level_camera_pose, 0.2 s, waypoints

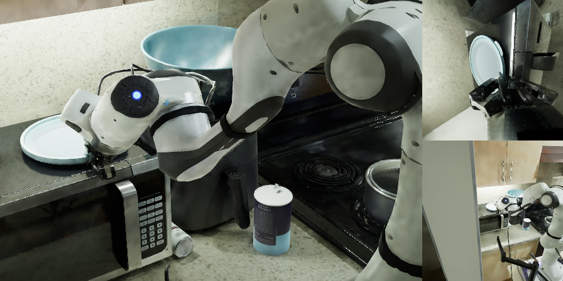R -237 606 1132, -37 66 66, 32 75 -57, 13. Camera 904, 0 45 89, 100 0 0
R441651533463566566532575443013

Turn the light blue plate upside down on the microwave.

R441645532464566566532576443000
